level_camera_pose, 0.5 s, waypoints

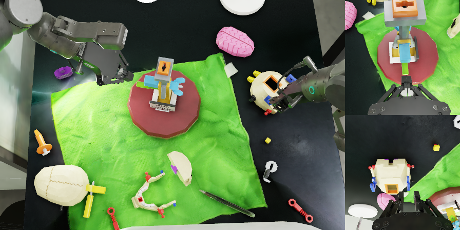R 225 799 295, -24 94 23, -72 -1 -69, 18. L -93 795 340, 69 71 -17, -24 0 -97, 0. Camera 891, 0 95 31, 100 0 0
R556700324476594523428499431018 L477699335569571483476500403000

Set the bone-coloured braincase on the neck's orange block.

R555707325476594524428500431019 L477699335569570483476500403000
